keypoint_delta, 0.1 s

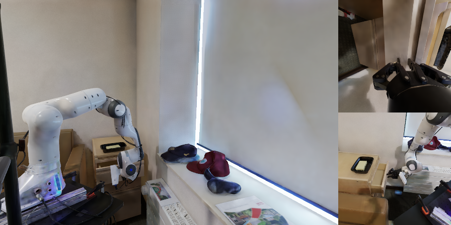R -374 667 1281, -40 45 80, -20 -89 40, 30. Camera 543, 0 13 99, 100 -2 0

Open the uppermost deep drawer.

R535521441503508495502518495
